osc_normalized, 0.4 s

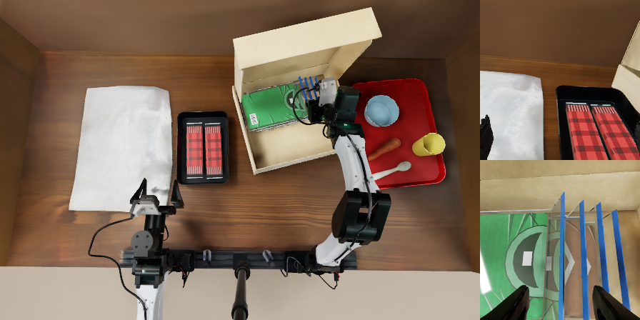R 531 -245 131, 66 24 -71, 26 -96 -9, 44. L 243 242 184, 100 -4 -8, -3 -99 12, 95. Camera 154 0 1056, 18 0 -98, 1 -100 0

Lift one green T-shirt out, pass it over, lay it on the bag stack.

[0.058, 0.022, -0.092, 0.005, 0.007, -0.011, 0.08, 0.000, 0.000, 0.000, 0.000, 0.000, 0.000, -1.00]
